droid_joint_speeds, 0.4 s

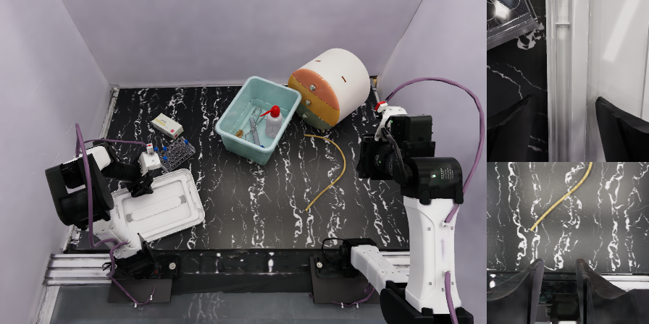R joints 1 55 85 -80 0 2, 178 -297 314, 66 1 -75, 1 -100 0, 33. L joints 24 99 54 -47 40 92, 280 338 24, 23 -60 -77, -93 -36 0, 58. Camera -179 -1 949, 50 1 -86, 0 -100 -1

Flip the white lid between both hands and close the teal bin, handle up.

[0.00, 0.00, 0.00, 0.00, 0.00, 0.00, 0.63, 0.00, 0.00, 0.00, 0.00, 0.00, -0.02, 0.39]
